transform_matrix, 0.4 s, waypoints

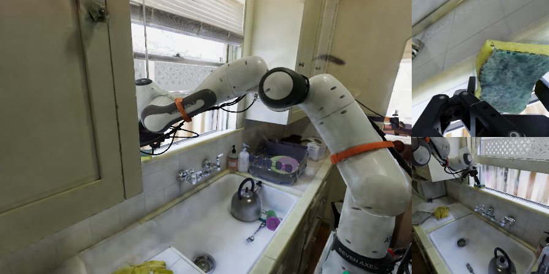R 780 194 290, 34 -16 -92, 50 87 3, 73. Camera 14 626 626, 65 -71 -29, -73 -68 3
matrix: -0.797 0.496 0.344 0.780 0.469 0.868 -0.163 0.194 -0.379 0.031 -0.925 0.290; gripper: 0.073

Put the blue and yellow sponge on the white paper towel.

matrix: -0.799 0.496 0.339 0.780 0.472 0.868 -0.158 0.193 -0.372 0.033 -0.928 0.289; gripper: 0.088
